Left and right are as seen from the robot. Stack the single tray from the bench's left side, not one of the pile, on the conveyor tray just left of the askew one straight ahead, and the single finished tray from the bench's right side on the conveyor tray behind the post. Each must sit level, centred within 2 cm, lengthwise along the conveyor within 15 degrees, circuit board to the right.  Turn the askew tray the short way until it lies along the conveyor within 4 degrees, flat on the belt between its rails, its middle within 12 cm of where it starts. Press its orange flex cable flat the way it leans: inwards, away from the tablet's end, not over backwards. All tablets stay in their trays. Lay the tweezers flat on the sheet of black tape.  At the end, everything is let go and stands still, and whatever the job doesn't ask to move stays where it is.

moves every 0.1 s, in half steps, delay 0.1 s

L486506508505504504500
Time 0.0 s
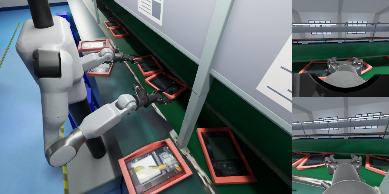C544 R537662426580528553555502417090e408648326 L496656524592526529530499405089e345655475

L470512516507508507500
L432524539518516514489e421456578
L405532550527524520489e392432601
L386542564533528526483
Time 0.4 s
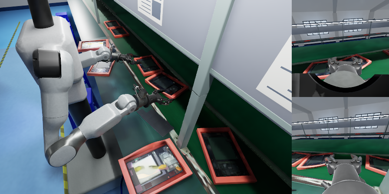C544 R537662426580528553555502417090e408648326 L484660530593531521518513402080e334647485

L382544562533532526489
L377548568534530527484
L375552569534528530489
L375550566532530528483
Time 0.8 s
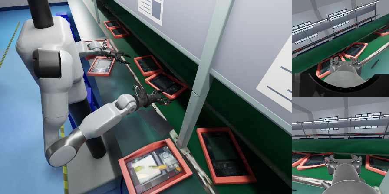C544 R537662426580528553555502417090e408648326 L461669541589544509491537407062e315628500

L375548569532530528488
L372548569532528528483
L371542564532528528489
L369540561531528527484
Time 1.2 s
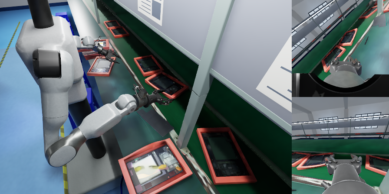C544 R537662426580528553555502417090e408648326 L436677553581559501463553424043e305611506

L370538562531528527489
L368538559531528527491
L370532558531528527500
L367530555530528525500
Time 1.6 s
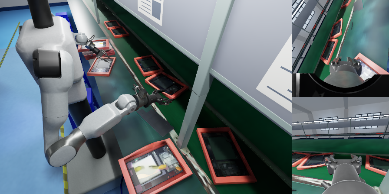C544 R537662426580528553555502417090e408648326 L410684564569573500438559448031e299601505

L366528553530528525500
L364526550530526525500
L364524547529526524500
L366522546527524525500e480452489
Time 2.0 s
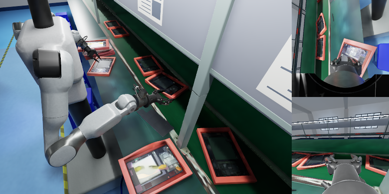C544 R537662426580528553555502417090e408648326 L384690573555583504419555477031e295595502

L365520544527524525500e481442494
L382516534522522521500
L402514528519516516500
L435508519513512511500e496454508
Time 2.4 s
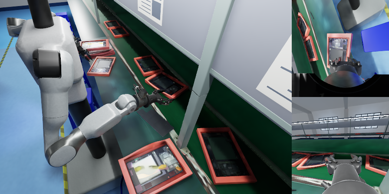C544 R537662426580528553555502417090e408648326 L360693581544589512410544500031e293587501

L459504512507506507500e500440524
L477504506503504505500
L487504499
hold
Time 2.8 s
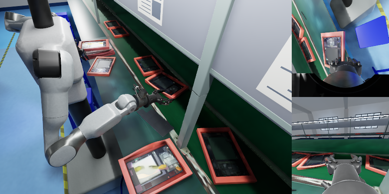C544 R537662426580528553555502417090e408648326 L355694583542590514409542504031e292582502

hold
hold
L507512503
L513524505
L527542510501502502500e529484558
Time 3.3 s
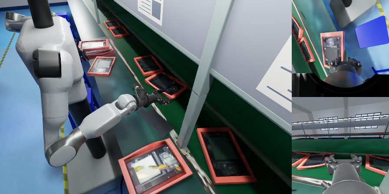C544 R537662426580528553555502417090e408648326 L356696583542590513409542504031e294581505

L533556516e539482575
L525556507
L513546505
L512528506e525496536
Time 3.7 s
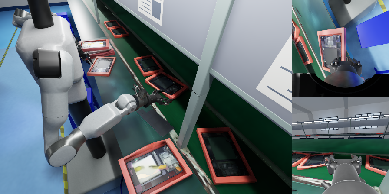C544 R537662426580528553555502417090e408648326 L362706585541590513409541505031e299580515

L512518506e524486534
L504510502500502503492
L502502499498500501492
L503498500500500500472
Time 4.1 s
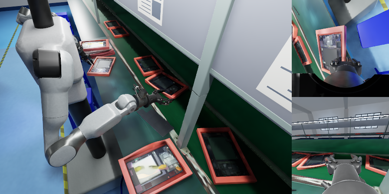C544 R537662426580528553555502417090e408648326 L364708586541590513409541505025e302579519

L501498502500500500476
L503490498500500500485e505482507
L505480497500500500485e502476506
L518458494500500500485
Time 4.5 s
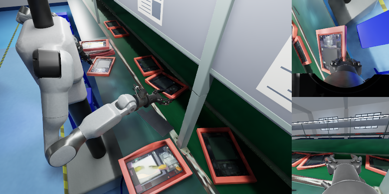C544 R537662426580528553555502417090e408648326 L363707585540591513408540505016e302577519

L527438493
L527442493
L521458495
L513478498
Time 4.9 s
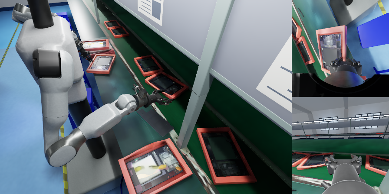C544 R537662426580528553555502417090e408648326 L366698584540591513408539505016e300574516

L511488502
L508494501
L508496501
L507496500
L507496500
L506496501
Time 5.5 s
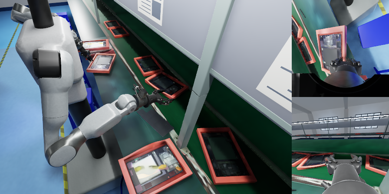C544 R537662426580528553555502417090e408648326 L366697583540591513408540505016e299573515

L504496502
hold
hold
hold
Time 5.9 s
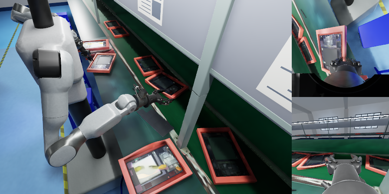C544 R537662426580528553555502417090e408648326 L367696584540591513409540505016e300573516

hold
L516500498
L532500497500498500490
L576500490499494498490
L609500484499492498490
L633498477500492497490
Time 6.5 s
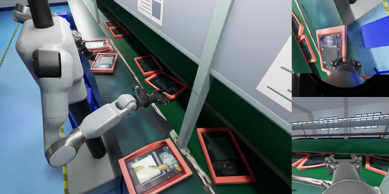C544 R537662426580528553555502417090e408648326 L379697583540591515408540499016e303575520

L638498476502492499490
L638498473500492500490
L638498476499492498490
L635498480499492498490
